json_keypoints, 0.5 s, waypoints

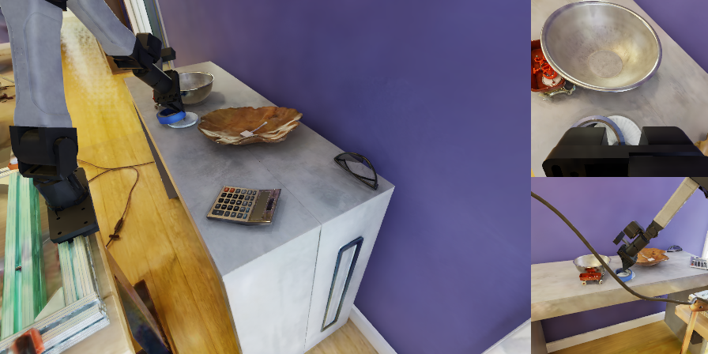R 336 331 41, 54 42 -73, 75 -63 19, 9. Camera 118 -530 433, 41 65 -64, 83 -56 -4
{"arm": {"points": [271.2, 280.9, 128.7, 325.3, 340.3, 38.4, 347.1, 321.9, 44.0]}}

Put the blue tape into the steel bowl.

{"arm": {"points": [273.4, 283.0, 213.8, 335.6, 345.1, 131.5, 350.4, 332.2, 135.3]}}
